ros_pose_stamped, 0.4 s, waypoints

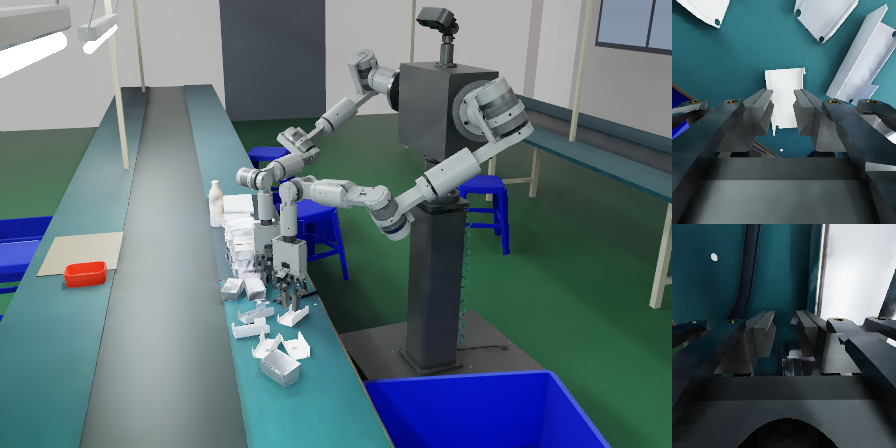R 497 -115 19, -1 0 -100, 100 -9 -1, 23. L 491 131 54, 0 0 -100, 63 -78 0, 23. Camera 924 1745 915, -31 -89 -34, -94 33 0
right_pose: {position: {x: 0.4967, y: -0.1149, z: 0.0192}, orientation: {x: -0.737, y: -0.676, z: 0.003, w: 0.002}}
right_gripper: {position: 0.0227}
left_pose: {position: {x: 0.4910, y: 0.1308, z: 0.0540}, orientation: {x: 0.943, y: 0.334, z: 0.000, w: 0.002}}
left_gripper: {position: 0.0229}

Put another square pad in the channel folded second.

right_pose: {position: {x: 0.5042, y: -0.1148, z: 0.0200}, orientation: {x: -0.737, y: -0.676, z: 0.002, w: -0.001}}
right_gripper: {position: 0.0240}
left_pose: {position: {x: 0.4924, y: 0.1298, z: 0.0560}, orientation: {x: 0.943, y: 0.334, z: 0.000, w: 0.003}}
left_gripper: {position: 0.0240}
